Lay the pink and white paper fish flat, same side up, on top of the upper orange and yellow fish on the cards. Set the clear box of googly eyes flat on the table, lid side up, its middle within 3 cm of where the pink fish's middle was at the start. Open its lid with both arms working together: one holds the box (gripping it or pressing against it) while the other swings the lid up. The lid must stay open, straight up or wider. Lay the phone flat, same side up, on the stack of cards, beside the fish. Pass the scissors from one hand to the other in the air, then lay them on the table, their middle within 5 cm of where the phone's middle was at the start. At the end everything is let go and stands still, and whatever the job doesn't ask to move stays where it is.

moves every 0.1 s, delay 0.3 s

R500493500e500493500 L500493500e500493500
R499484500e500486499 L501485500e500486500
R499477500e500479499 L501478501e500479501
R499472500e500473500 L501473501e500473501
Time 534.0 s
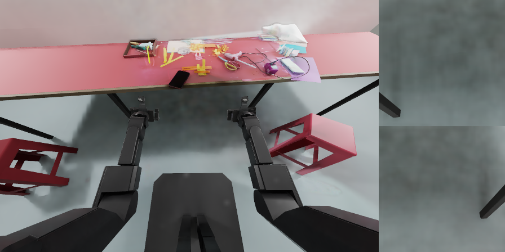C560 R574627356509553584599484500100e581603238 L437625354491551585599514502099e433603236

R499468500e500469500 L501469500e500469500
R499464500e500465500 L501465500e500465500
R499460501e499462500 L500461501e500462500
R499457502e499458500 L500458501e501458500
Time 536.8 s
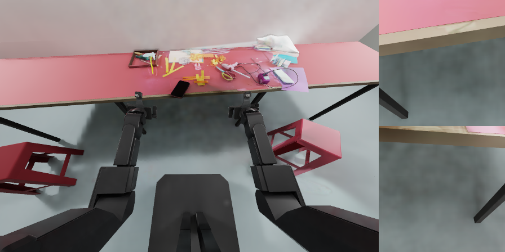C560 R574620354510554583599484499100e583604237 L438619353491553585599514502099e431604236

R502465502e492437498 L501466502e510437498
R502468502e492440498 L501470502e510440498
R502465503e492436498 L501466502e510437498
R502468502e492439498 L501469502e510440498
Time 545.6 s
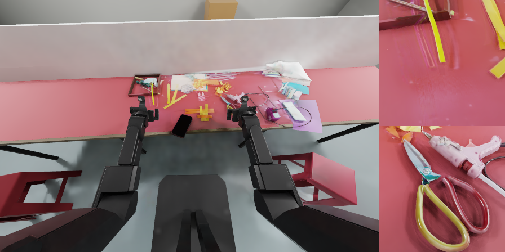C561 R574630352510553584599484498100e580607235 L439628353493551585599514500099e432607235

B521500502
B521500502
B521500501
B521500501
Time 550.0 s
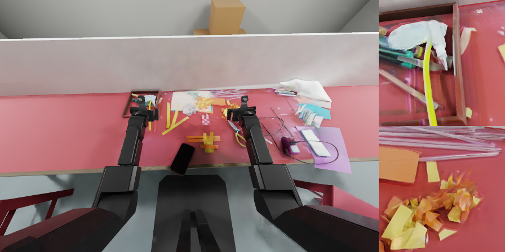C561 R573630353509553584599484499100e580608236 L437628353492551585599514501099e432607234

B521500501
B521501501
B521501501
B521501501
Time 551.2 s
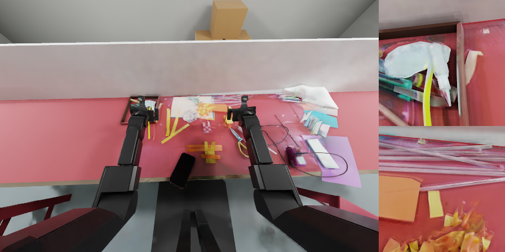C561 R574626350510553584599484498100e580604233 L439625351492551585599514501099e432603232

B521500502
B521500501
B521500501
B521500501
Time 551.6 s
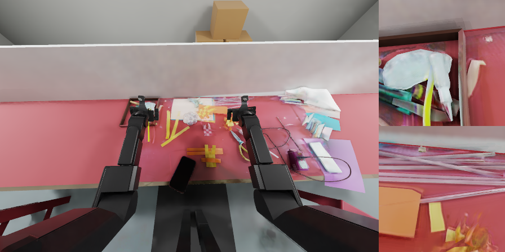C560 R574627357510553584599484499100e580605239 L438626357492551585599514501099e432605238

B520501502
B520501502
B520501501
B520500501
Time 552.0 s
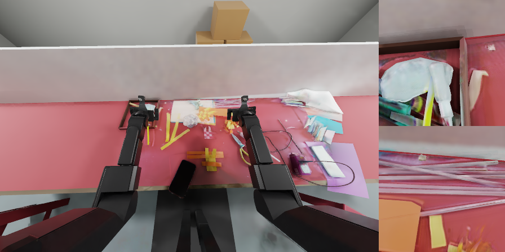C560 R568627354509553584599484499100e575604236 L433625353492551585599514501099e427604235

B521500501
B521500501
B521500502
B521501501
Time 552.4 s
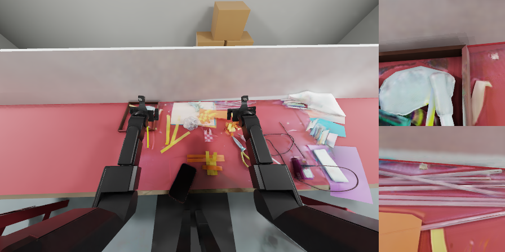C560 R575628352511553584599484497100e580606234 L440627354493551586599514499099e432606236

B521501501
B521501502
B521500502
B521500501
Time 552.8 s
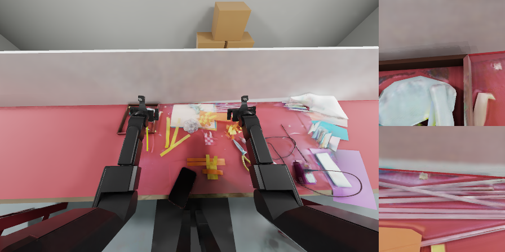C562 R574630350508553584599484500100e583608233 L439629348491551585599514503099e435608230

B520500501
B515501501
B510501501
B506501501
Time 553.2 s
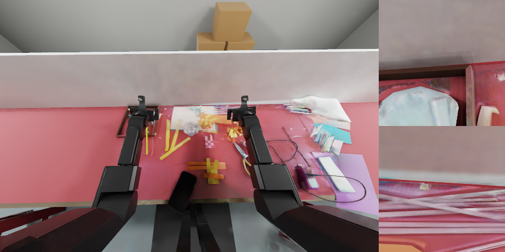C561 R574630353509553584599484499100e581608236 L439628353492551585599514501099e433607234

hold
hold
hold
hold
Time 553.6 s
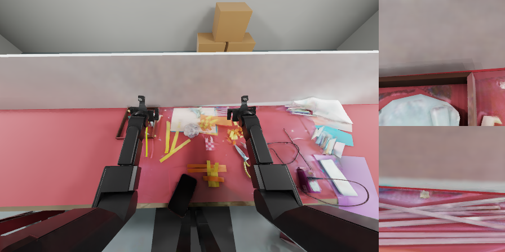C561 R573629353509553584599484499100e580606236 L437627353492551585599514502099e432606234

R499498500e501499501
R494494502e504498504
R487488504499501500500e507496509
R478483504498500500500e512494515
R472475506498499501500e517491521
R471473502497499501500e521488524
R466477496495498502500e522487525
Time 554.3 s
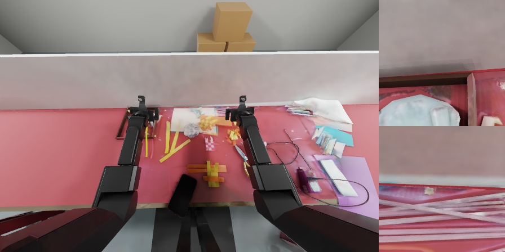C561 R569629353511556582599485497100e581606238 L437627353492551585599514502099e432606234

R461484487492497503500e521485526
R460490478490497504500e522484527
R462496469488497504500e522482527
R465503460485496503500e521481526
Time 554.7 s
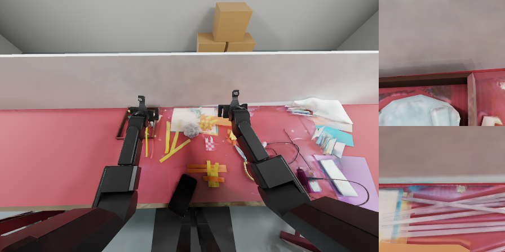C561 R556623351509564576599490496100e586603246 L437627353492551585599514502099e432606234

R469508453482496502500e519481524
R477512447481496502500e517481522
R484513445481497502500e517482520
R493514445481498500500e516483517
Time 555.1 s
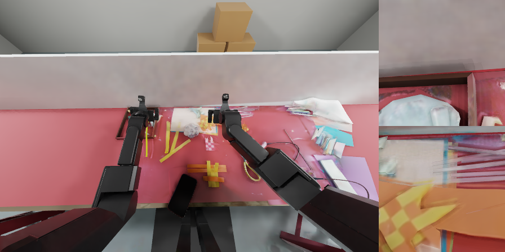C561 R541625336503580560600498498100e592597256 L437627353492551585599514502099e432606234

R498512449482498499500e513484515
R502508457485498498500e511487511
R506506467489499498500e510489508
R507503481494500499500e508491505
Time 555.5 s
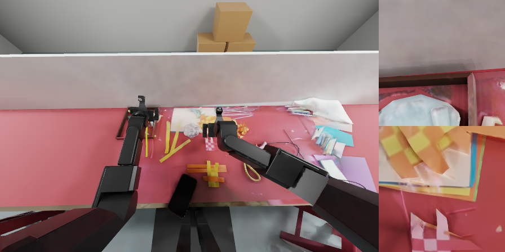C561 R533632313499594534600501499100e596592263 L437627353492551585599514502099e432606234

R507500493e507494503
R507498500
R507498501
R507498501
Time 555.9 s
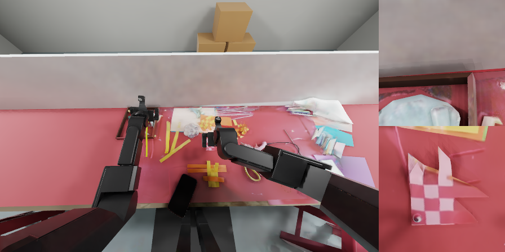C561 R533634301499598521600501500100e598590266 L437627353492551585599514502099e432606234

R507498501
R506499501
R503499500
hold
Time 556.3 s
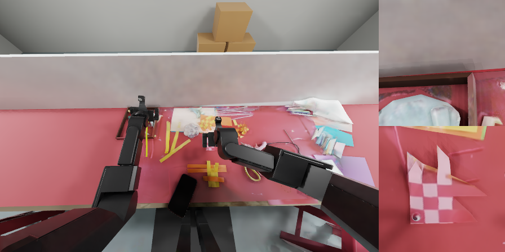C561 R534634301499598521600501500100e598589266 L437627353492551585599514502099e432606234

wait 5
R500508501497499500500
R501515502494499500500
R504524505492500499500e498497506
R503528504492501499500e497496508
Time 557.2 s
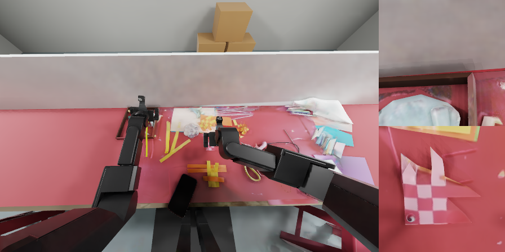C561 R534635300499598518600501502100e599588266 L437627353492551585599514502099e432606234

R504523507495500497500
R503518505495500498500
R500515503496500499500
R498513502e495498506
